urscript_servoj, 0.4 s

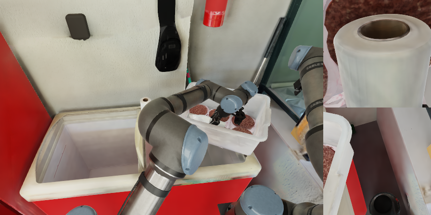R joints -120 -76 -101 -76 94 -13, 345 -631 372, 29 -9 -95, -29 -96 0, 88. L joints -139 -137 -57 -84 114 71, 471 -290 105, 22 36 -91, -85 53 1, 66. Camera -204 62 856, 74 -8 -67, -11 -99 0
servoj([-2.0941, -1.3214, -1.7617, -1.3247, 1.6396, -0.2217]) # right
rq_move(0) # right
servoj([-2.4324, -2.3889, -0.9924, -1.4731, 1.9818, 1.2362]) # left
rq_move(63) # left

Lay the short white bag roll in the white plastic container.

servoj([-2.4335, -2.3838, -1.0018, -1.4632, 1.9883, 1.2340]) # left
rq_move(0) # left
